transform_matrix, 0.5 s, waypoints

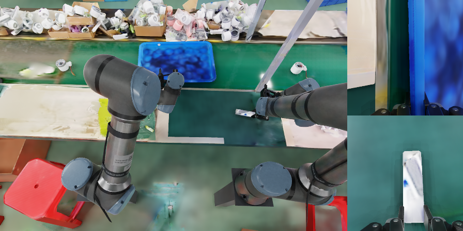R 373 -421 19, 7 41 -91, 98 -18 -1, 28. L 591 7 13, 60 2 -80, 80 4 60, 17. Camera -137 -15 947, 47 2 -88, 3 -100 -1
right matrix: 0.169 0.983 0.072 0.373 0.891 -0.184 0.414 -0.421 0.421 -0.006 -0.907 0.019; gripper: 0.028
left matrix: -0.042 0.796 0.604 0.591 0.999 0.035 0.023 0.007 -0.003 0.605 -0.796 0.013; gripper: 0.017

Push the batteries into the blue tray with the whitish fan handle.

right matrix: 0.169 0.983 0.072 0.374 0.891 -0.184 0.414 -0.421 0.421 -0.006 -0.907 0.086; gripper: 0.000
left matrix: -0.043 0.796 0.603 0.578 0.999 0.035 0.025 0.007 -0.002 0.604 -0.797 0.057; gripper: 0.000
